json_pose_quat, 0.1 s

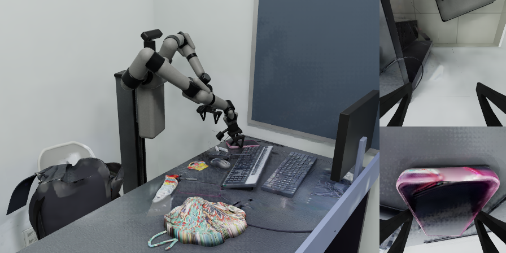R 418 232 17, 30 18 -94, -53 85 -1, 84. L 218 312 106, 0 1 -100, -94 33 0, 89. Camera 833 -1713 839, -32 88 -34, 94 35 0
{"right": {"position": [0.418, 0.232, 0.017], "rotation": [0.170, -0.270, 0.947, 0.045], "gripper": 0.084}, "left": {"position": [0.218, 0.312, 0.106], "rotation": [0.001, -0.579, 0.815, 0.003], "gripper": 0.089}}

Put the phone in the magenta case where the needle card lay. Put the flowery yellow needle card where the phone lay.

{"right": {"gripper": 0.070}, "left": {"position": [0.218, 0.312, 0.105], "gripper": 0.090}}
